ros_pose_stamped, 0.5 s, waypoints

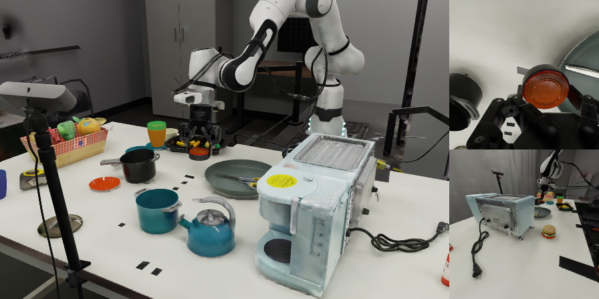R 593 -305 88, 16 2 -99, -25 97 -2, 72. Camera 1616 296 555, -84 -41 -36, -44 90 0
pose: {position: {x: 0.5931, y: -0.3046, z: 0.0879}, orientation: {x: -0.125, y: 0.989, z: 0.001, w: 0.083}}
gripper: {position: 0.0723}

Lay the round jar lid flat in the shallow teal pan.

pose: {position: {x: 0.5512, y: -0.4734, z: 0.0867}, orientation: {x: -0.083, y: 0.993, z: 0.005, w: 0.078}}
gripper: {position: 0.0322}
